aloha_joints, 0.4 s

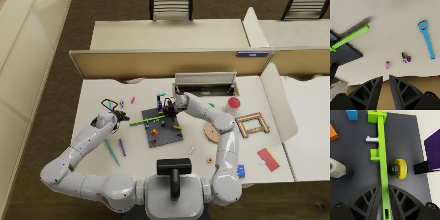R joints -3 -73 -31 -58 49 8 43, 537 -1 31, 10 46 -88, 97 14 18, 11. L joints 22 -13 -10 -109 84 -37 -19, 509 281 135, 62 -19 -76, 29 96 0, 20. Camera -106 45 1272, 48 -3 -87, -4 -100 1
[0.385, -0.230, -0.175, -1.905, 1.466, -0.648, -0.331, 0.22, -0.045, -1.266, -0.534, -1.017, 0.859, 0.135, 0.756, 0.12]

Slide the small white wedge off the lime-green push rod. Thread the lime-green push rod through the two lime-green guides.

[0.385, -0.230, -0.175, -1.905, 1.466, -0.648, -0.331, 0.24, -0.043, -1.224, -0.548, -0.998, 0.847, 0.086, 0.784, 0.05]
